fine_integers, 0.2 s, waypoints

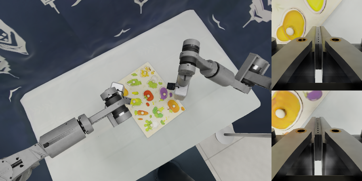R 363 -190 50, -8 -15 -99, 73 -69 4, 0. L 473 59 48, 12 -6 -99, -71 69 -13, 0. Camera 312 63 838, 20 -11 -97, -49 -87 0
36269,-18951,5039,27864,11931,-2083,0,47296,5873,4847,-11888,28082,-1536,0

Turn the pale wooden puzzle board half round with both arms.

26822,-16576,4431,29820,3437,-2161,0,56834,3839,4447,-3270,28757,-2911,0
